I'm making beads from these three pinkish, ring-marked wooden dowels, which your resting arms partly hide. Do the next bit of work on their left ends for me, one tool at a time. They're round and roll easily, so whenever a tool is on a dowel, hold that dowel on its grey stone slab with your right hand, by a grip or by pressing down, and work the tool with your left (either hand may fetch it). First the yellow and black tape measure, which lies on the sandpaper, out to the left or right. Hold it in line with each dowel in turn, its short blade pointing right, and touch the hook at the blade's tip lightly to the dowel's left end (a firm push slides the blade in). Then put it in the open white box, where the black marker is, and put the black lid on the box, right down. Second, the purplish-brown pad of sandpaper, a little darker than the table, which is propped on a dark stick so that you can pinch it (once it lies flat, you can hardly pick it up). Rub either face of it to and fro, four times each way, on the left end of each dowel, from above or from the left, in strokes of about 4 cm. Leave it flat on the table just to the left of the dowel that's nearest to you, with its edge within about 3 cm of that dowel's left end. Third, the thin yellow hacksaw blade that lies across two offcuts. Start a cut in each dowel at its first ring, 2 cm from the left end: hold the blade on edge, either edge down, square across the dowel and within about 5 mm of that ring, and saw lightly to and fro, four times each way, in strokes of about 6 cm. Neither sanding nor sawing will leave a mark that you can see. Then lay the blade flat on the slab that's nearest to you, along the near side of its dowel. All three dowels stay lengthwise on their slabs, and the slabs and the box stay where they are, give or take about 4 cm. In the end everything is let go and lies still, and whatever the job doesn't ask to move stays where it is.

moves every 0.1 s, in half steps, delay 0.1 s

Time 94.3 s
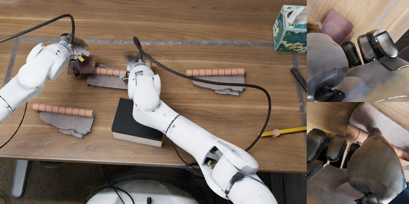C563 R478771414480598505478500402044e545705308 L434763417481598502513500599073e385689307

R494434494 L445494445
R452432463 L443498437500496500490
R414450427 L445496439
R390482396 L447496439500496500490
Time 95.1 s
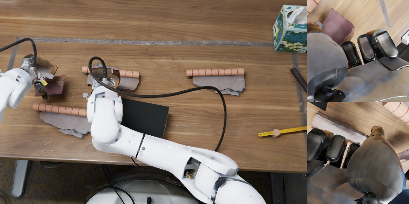C563 R448759386479598505478501402045e532707303 L409761393481598501506500600073e366675286

R438536431 L443500439500498500490
R472546461e461526448 L449504449
R491552482e477528449 L460508456500498502490e488468465
R506552492494502500500 L479516473
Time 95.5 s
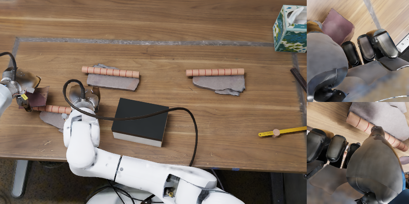C563 R439766377480598505479501402045e523710296 L399761383481598501504500600073e361666279

R506534498 L491520488
R502512502 L498512498
R502504500 L496506498
hold
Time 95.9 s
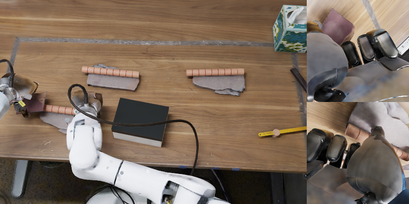C563 R440770377480598504479500402045e522712292 L398763381481598501504500600073e361666276

hold
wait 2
R500502502500500500463 L500508500
R498502502500500500463 L502514498
R498502502500500500488 L504514496
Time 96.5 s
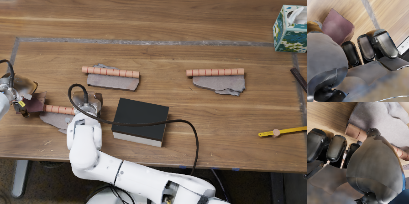C563 R440770377480598504479500402019e522712292 L398765382481598501504500600073e361667277

R498502500500500500495 L502512498
R500504500500500500495e493506484 L504510500
R500506500500500500495e493508482 L506510500
R500510496498500500504 L516512497e506532494
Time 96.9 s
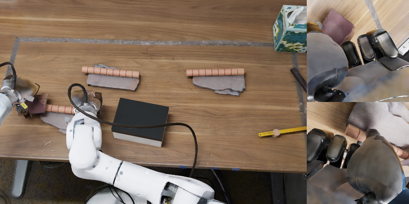C563 R440770377479598505479500402019e521713291 L399767382481598501504500600073e361670276

R502506498 L526512497e510542493
R502504498 L536502496
R502504498 L548498493
R502504498 L506508492
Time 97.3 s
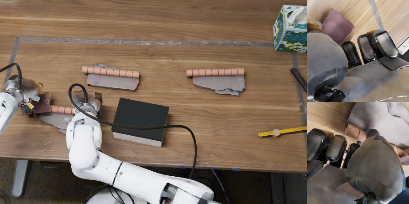C563 R440770377479598505479500402019e521713290 L403766382479598502503499600073e362674276

R502504498e493506486 L456520494
R502504498e493506484 L420530494e493486480
R502506496 L403536493e495494480
R500504498 L473516489
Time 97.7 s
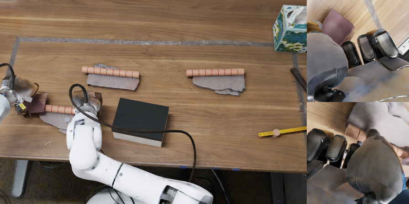C563 R440770377479598505479501402019e520714289 L394769384482598503506498600073e362674274

R500504498 L537500484496496502490
R500504498 L587488485
L603484486498504496490e518556499
L534502490e507532490
